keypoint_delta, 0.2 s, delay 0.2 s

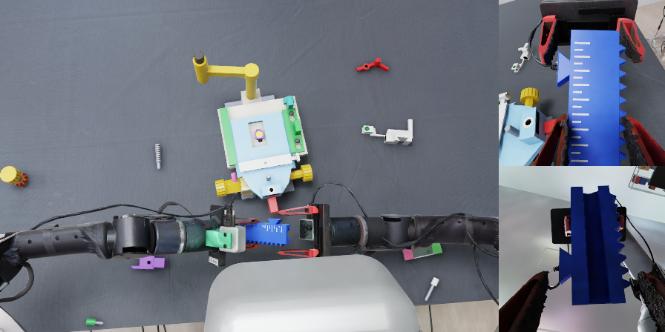R 70 821 93, -98 -21 -4, 0 19 -98, 63. L 6 844 95, 88 46 9, -2 23 -97, 40. Camera 1035, 0 97 26, 100 0 0

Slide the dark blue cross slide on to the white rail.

R521504502500499503500501495 L500500500501491539499509461
